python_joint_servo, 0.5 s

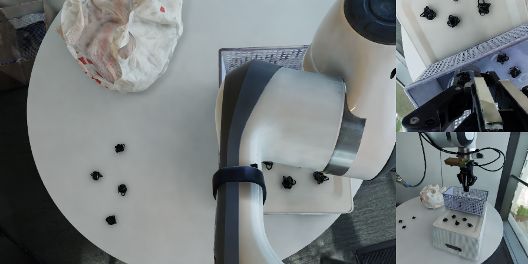R joints -13 11 -1 -101 -2 114 12, 605 -165 322, 1 -4 -100, 44 90 -3, 16. Camera 447 -10 933, 19 6 -98, -2 -100 -7
arm.servo_j([-0.235, 0.199, -0.020, -1.763, -0.033, 1.994, 0.206])
arm.gripper.move(0.016)

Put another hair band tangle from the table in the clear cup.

arm.servo_j([-0.295, 0.500, -0.019, -1.541, 0.012, 2.042, 0.107])
arm.gripper.move(0.000)
